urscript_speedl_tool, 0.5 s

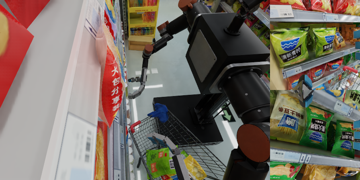R -46 974 727, -99 9 5, 8 32 94, 138, tips -101 -36 149, -161 -197 130, -133 -217 126, -103 -234 125. L 89 720 68, -92 38 -9, -23 -33 92, 144, tips -104 36 147, -157 205 127, -127 222 126, -94 234 127. Camera 583, 0 83 57, 100 0 0

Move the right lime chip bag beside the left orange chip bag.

speedl(in_tool([0.017, -0.004, -0.019, 0.07, -0.03, 0.01]), a=5) # right
rq_move(4) # right
set_thumb([0.000, 0.000, 0.000]) # right
set_index([0.000, 0.000, 0.000]) # right
set_middle([0.000, 0.000, 0.000]) # right
set_ring([0.000, 0.000, 0.000]) # right
speedl(in_tool([0.000, 0.000, 0.000, 0.00, 0.00, 0.00]), a=5) # left
rq_move(1) # left
set_thumb([0.000, 0.000, 0.000]) # left
set_index([0.000, 0.000, 0.000]) # left
set_middle([0.000, 0.000, 0.000]) # left
set_ring([0.000, 0.000, 0.000]) # left
